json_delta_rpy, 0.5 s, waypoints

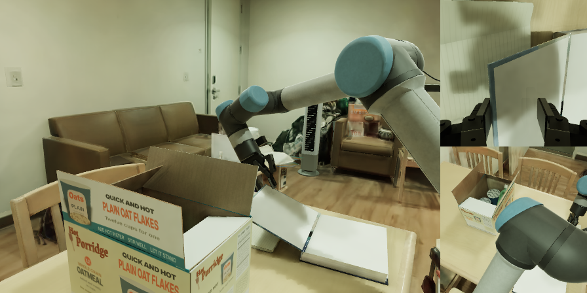R 609 -105 103, -59 7 -81, -81 -8 58, 41. Camera 226 754 463, 53 -81 -24, -84 -55 1

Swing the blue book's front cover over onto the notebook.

{"arm": {"position": {"x": 10.2, "y": 1.9, "z": -43.4}, "rotation": {"roll": 0.1, "pitch": -0.5, "yaw": -0.1}, "grip": 0.61}}
